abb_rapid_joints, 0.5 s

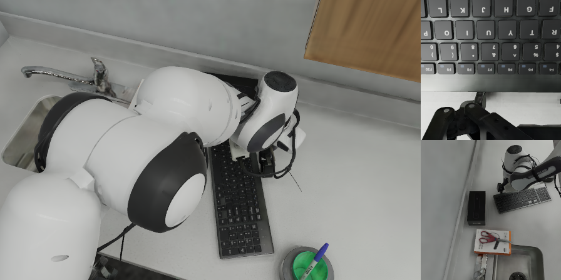R joints -15 42 -8 -101 8 142 42, 605 -248 3, -1 0 -100, 93 36 -1, 82. Camera 81 -245 911, 52 14 -84, 27 -96 0
MoveAbsJ [-15.0,42.2,-7.9,-100.8,7.9,142.3,42.4], vmax, fine, tool0;
g_MoveTo 81.7;

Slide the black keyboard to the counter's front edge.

MoveAbsJ [-12.7,37.2,-6.0,-109.4,5.7,146.7,38.1], vmax, fine, tool0;
g_MoveTo 81.3;
